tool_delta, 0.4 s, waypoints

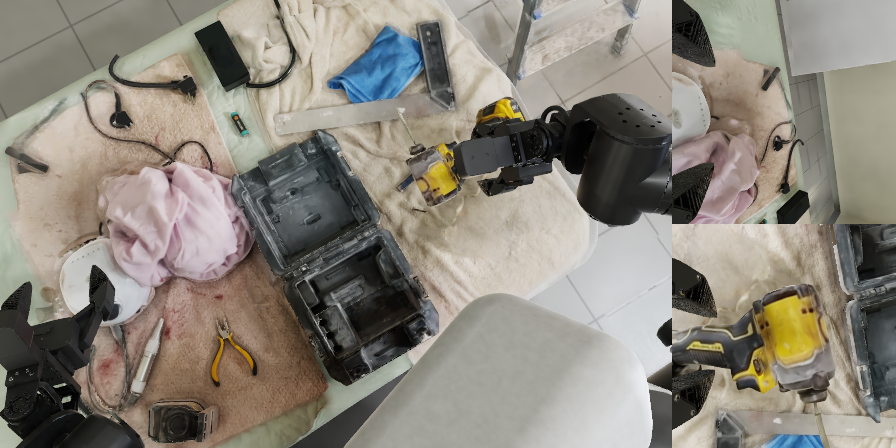R 234 978 290, -24 96 14, -21 -20 96, 53. L -402 907 104, -21 55 81, 97 -1 25, 92. Camera 1076, 0 98 19, 100 0 0

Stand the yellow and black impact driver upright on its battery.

R498504485493530519460
